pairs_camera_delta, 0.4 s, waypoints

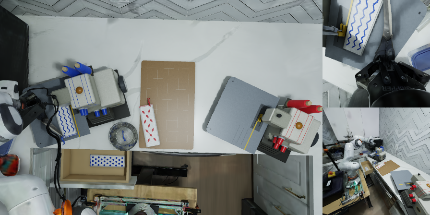R -556 -4 1042, 0 3 100, -74 67 -2, 22. Camera 1147, 0 -3 -100

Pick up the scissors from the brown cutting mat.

position x=-1 y=-1 z=+0 grip=+50
